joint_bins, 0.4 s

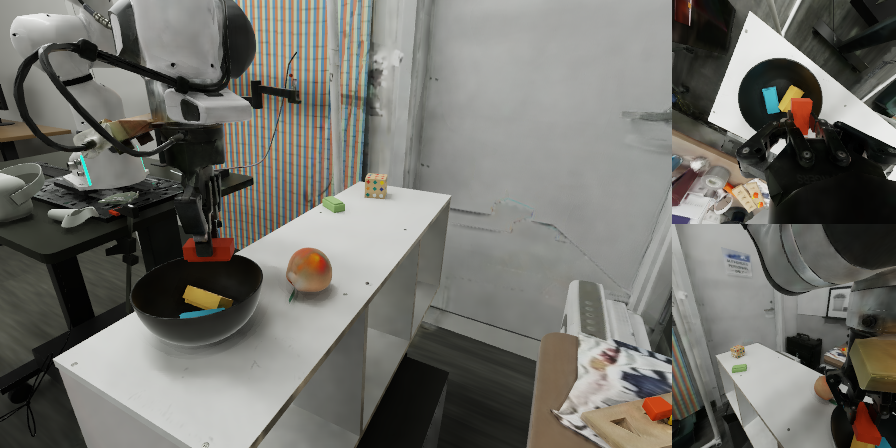R joints -9 30 -10 -110 5 142 -57, 598 -199 108, 1 -3 -100, -58 81 -3, 32. Camera 1001 -511 339, -48 79 -39, 86 52 1

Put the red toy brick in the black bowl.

119 144 125 153 132 118 137 1
